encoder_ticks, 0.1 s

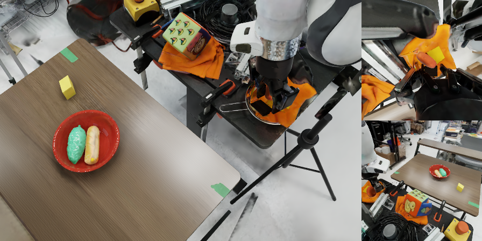R joints 62 16 -6 -154 110 173 -39, 241 247 31, 4 22 -98, 25 94 22, 56. Camera 639 383 686, -29 -33 -90, -73 68 -2
2752,2235,1976,293,3304,4019,1602,56

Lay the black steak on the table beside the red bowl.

2747,2259,1967,310,3300,4020,1581,56
